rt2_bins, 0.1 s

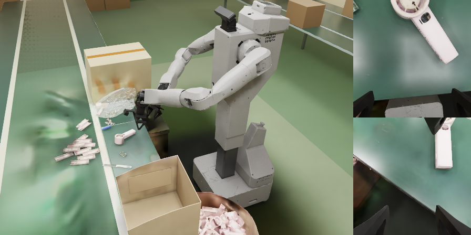R 562 -138 101, 61 38 -70, 53 -85 0, 55. L 674 -61 124, 22 -4 -97, -14 -99 1, 89. Base. Camera 1058 1564 1307, -31 -77 -56, -93 37 0

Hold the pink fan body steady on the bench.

0 128 128 128 128 128 128 95 128 128 128 128 128 128 2 132 128 128
